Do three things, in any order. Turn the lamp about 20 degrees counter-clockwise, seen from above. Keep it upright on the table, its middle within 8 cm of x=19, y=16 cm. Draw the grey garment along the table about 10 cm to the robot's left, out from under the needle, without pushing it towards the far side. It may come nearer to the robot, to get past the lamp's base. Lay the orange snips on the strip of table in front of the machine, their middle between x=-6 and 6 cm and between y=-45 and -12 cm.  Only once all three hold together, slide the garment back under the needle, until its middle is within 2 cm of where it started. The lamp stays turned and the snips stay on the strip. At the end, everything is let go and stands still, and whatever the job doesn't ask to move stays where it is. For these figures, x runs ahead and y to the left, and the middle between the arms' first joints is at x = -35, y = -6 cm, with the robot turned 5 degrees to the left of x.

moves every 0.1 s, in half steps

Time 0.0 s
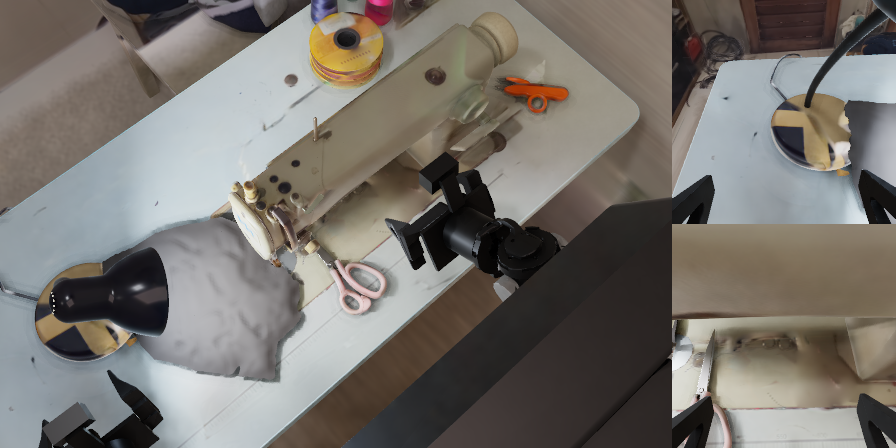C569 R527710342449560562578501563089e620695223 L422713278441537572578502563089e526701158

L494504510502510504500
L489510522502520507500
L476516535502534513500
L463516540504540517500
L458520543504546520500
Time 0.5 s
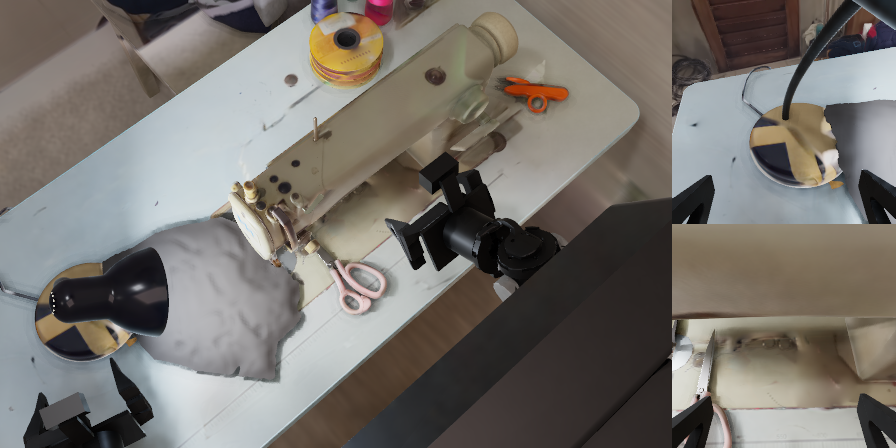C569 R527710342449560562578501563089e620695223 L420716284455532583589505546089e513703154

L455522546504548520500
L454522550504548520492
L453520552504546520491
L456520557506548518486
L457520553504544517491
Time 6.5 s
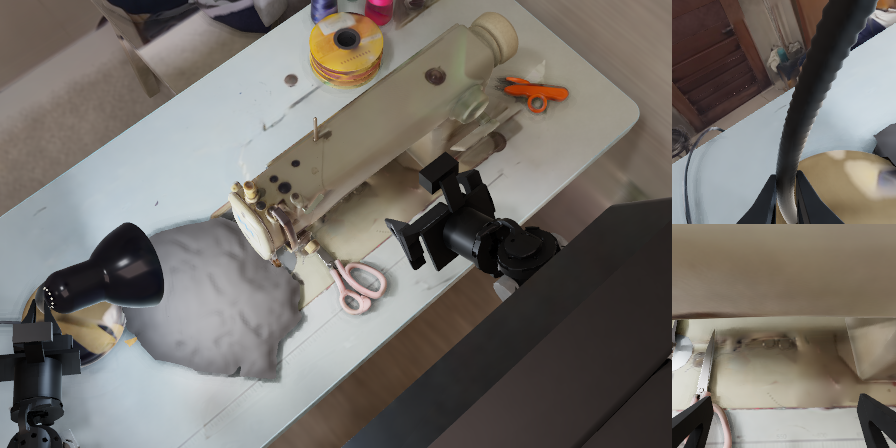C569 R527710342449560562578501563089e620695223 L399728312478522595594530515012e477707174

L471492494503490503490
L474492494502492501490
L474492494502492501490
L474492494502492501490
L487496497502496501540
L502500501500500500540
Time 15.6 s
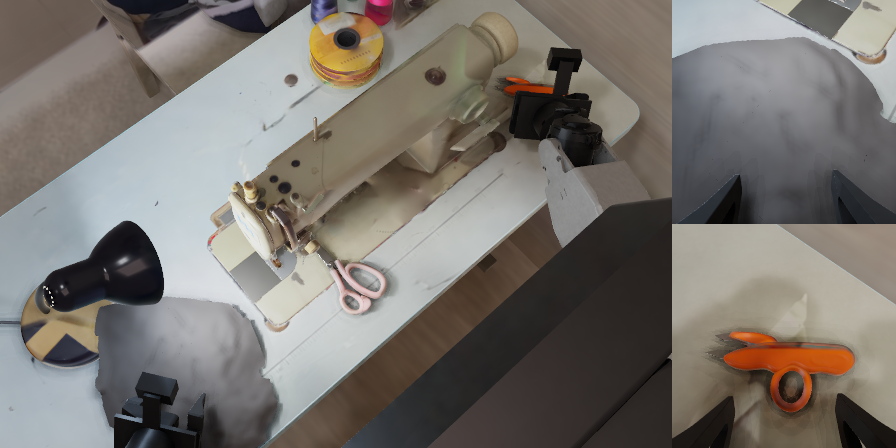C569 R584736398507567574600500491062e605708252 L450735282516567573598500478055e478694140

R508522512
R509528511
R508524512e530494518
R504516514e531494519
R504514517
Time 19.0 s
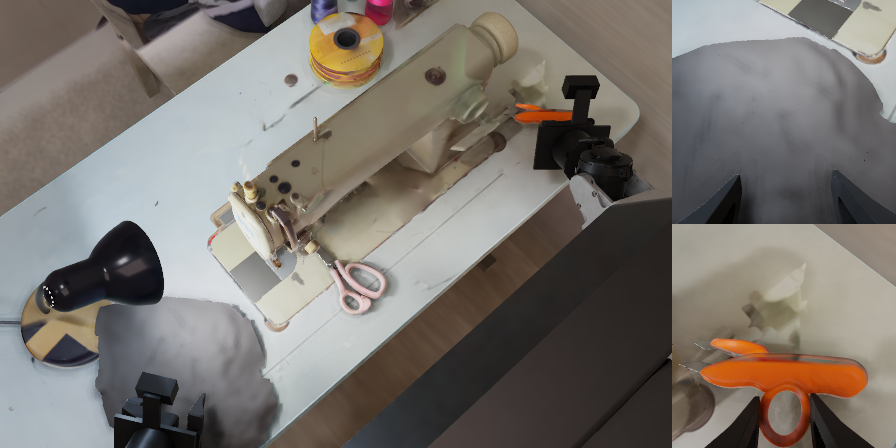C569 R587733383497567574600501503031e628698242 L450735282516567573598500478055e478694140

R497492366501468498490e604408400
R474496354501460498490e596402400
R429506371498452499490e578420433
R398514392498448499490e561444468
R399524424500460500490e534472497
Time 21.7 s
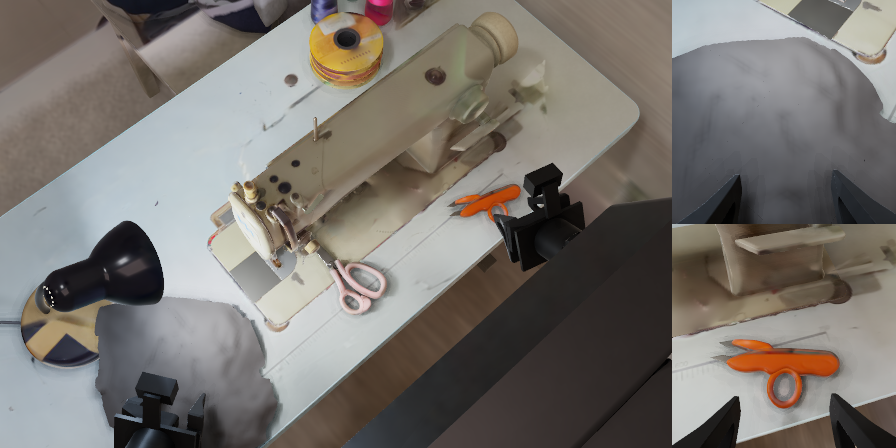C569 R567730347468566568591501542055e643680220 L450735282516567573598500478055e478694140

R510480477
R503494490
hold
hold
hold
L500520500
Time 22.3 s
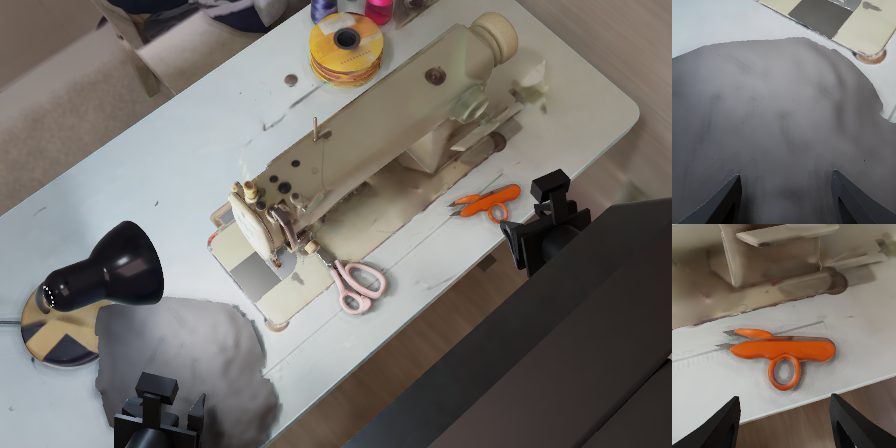C569 R568729344469567567591501541055e642678216 L450735282516567573598500478055e478694140

L501538498
L496544499
L501544498
L502524501
L501518498
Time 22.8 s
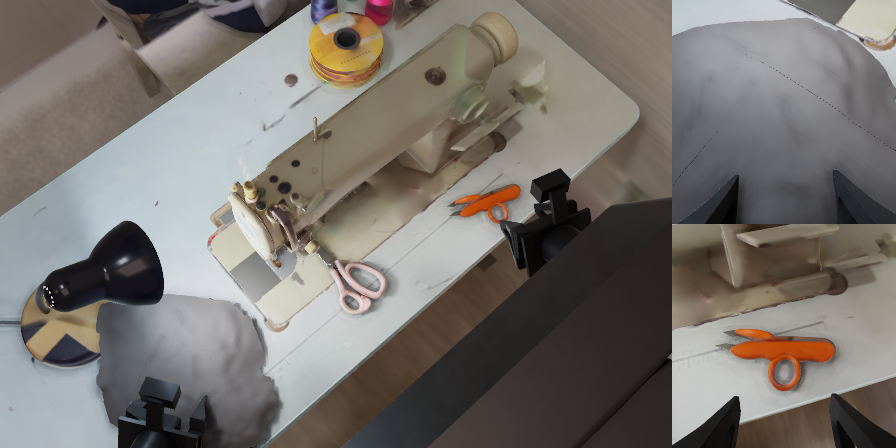C569 R568729344469567567591501541055e642678216 L449740282517565574597501477055e479695141

L512516510497492500500
L522514521497486500500
L538512535497480500500
L550512543497480497500
L552512553498478496500
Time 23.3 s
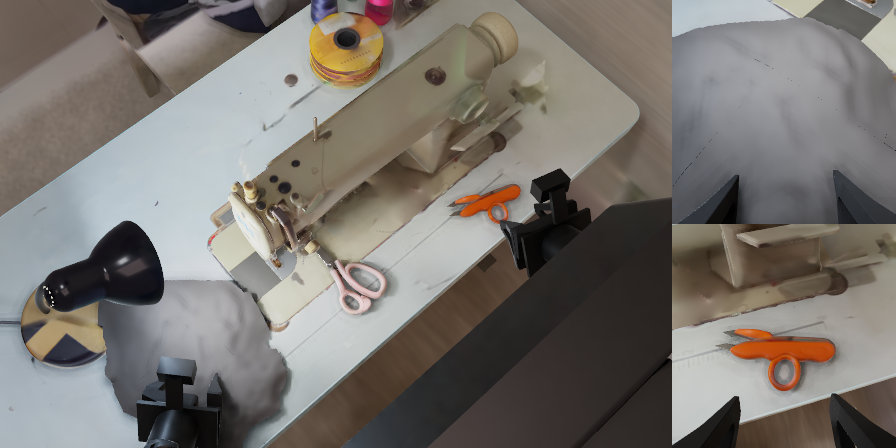C569 R568729345469567567591501541055e642678216 L454741290505565576600503491055e489699148

L547512559498478496500
L532512564498476496500
L518512568498478496500
L504512566497480497500
L498514561494482498500
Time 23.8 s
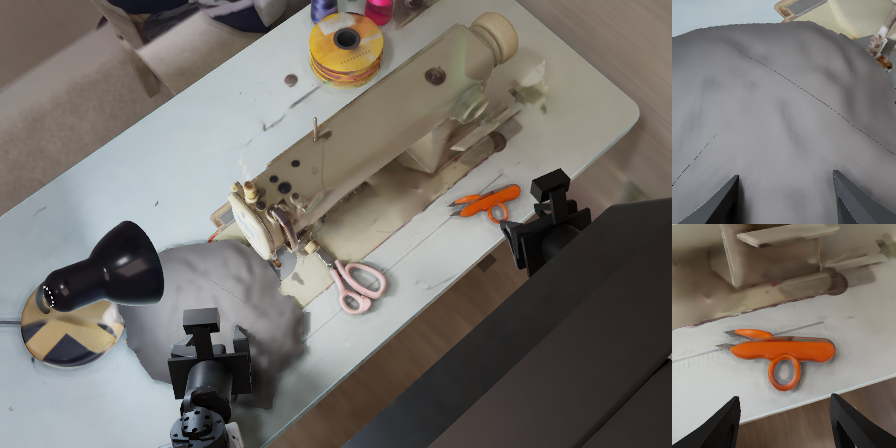C569 R568729345469567567591501541055e642678216 L459741306492564576600501509055e503707163

L494514550496486499500
L492512540496488499500
L495514525496490499500
L497512519496492499500
L499514507
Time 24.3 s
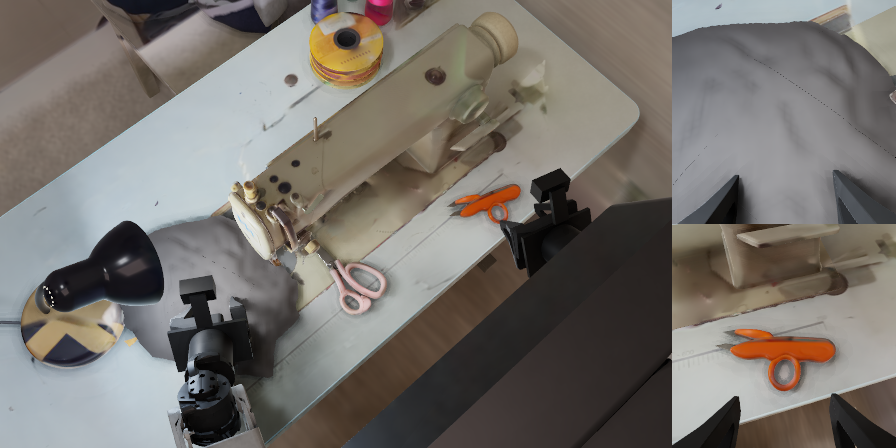C569 R568729345469567567591501541055e642678216 L457740315486565575598500518055e507709174

L503514500
L502514494
L502514494
L502514494
L502514494
L504512495
L504510495
L503490497
L503468497
L501444493
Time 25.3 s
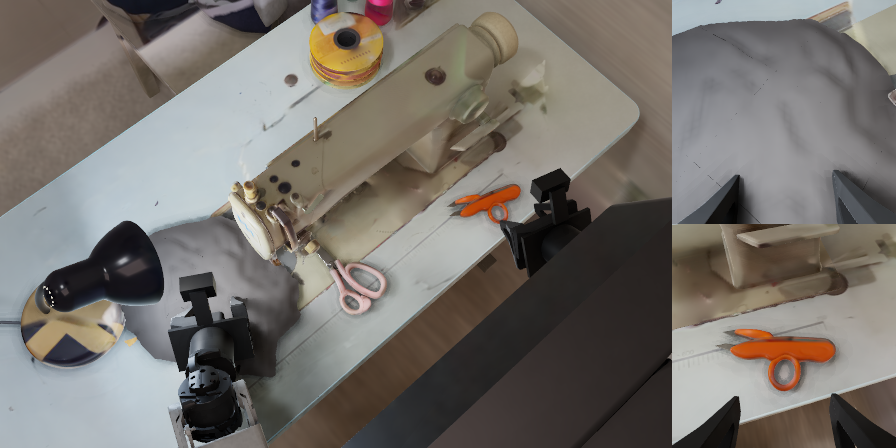C569 R568729345469567567591501541055e642678216 L457739314486568572598500519055e507709174

L498426493
L505426460506502502500
L515438424
L522460403
L521470408
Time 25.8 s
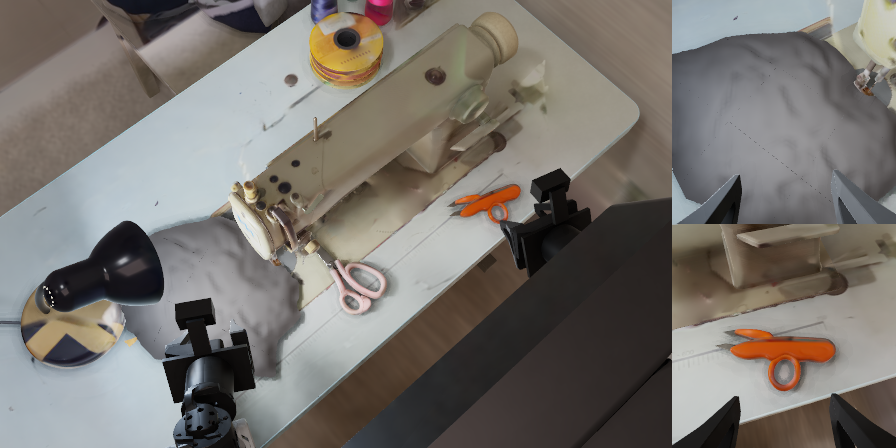C569 R568729345469567567591501541055e642678216 L460726300486567573598501518055e509706162

L519472438e531476442
L512474455e528482461
L504482480
L501486496
L497488503
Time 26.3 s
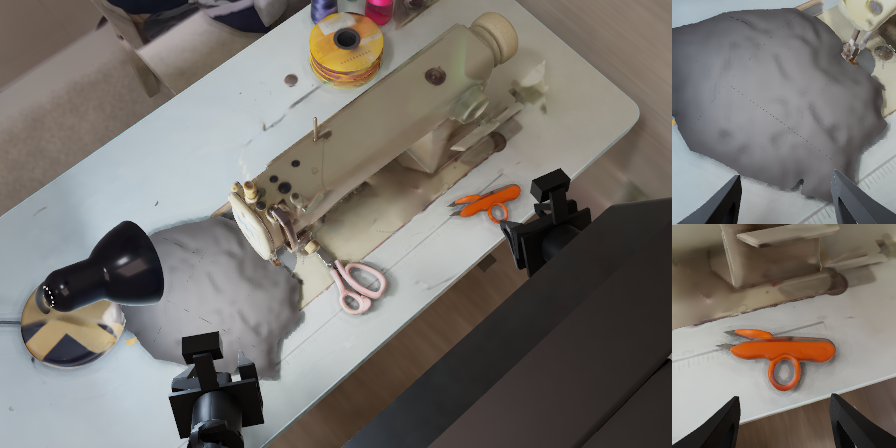C569 R568729345469567567591501541055e642678216 L463724291487568572598500517055e513702153

L496488505
L496488505
L496490505
L496492502
L499494502
L499494502
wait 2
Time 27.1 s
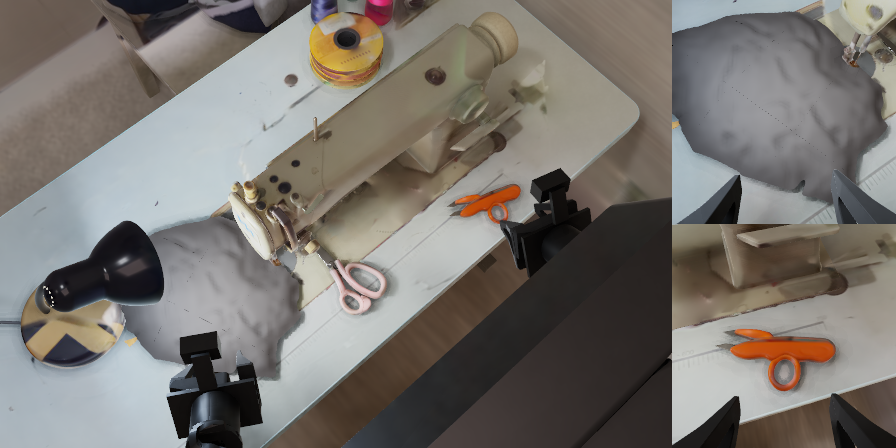C569 R568729345469567567591501541055e642678216 L463723291487567573598500518055e513702153

hold
hold
hold
hold
hold
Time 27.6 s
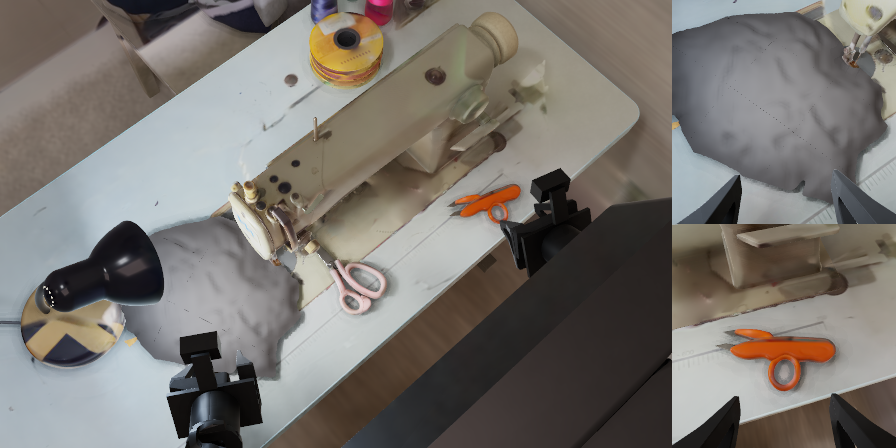C569 R568729345469567567591501541055e642678216 L463723291487567573598500518055e513702154

hold
hold
hold
hold
hold
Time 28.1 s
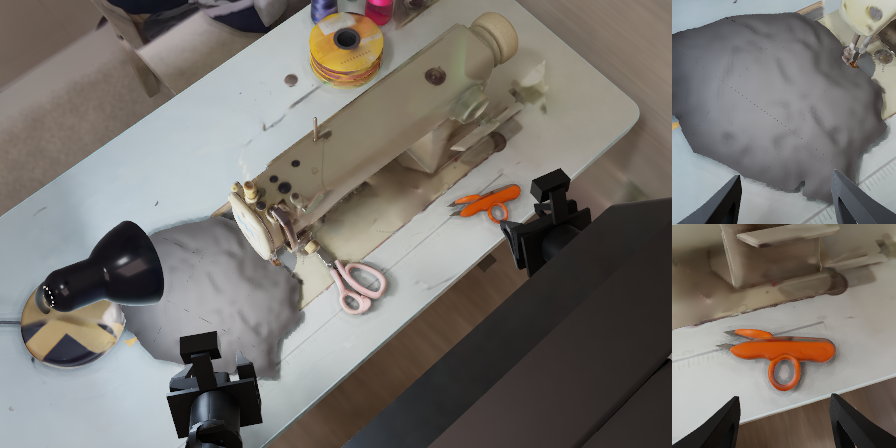C569 R568729345469567567591501541055e642678216 L463723291487567573598500518055e513702154

done
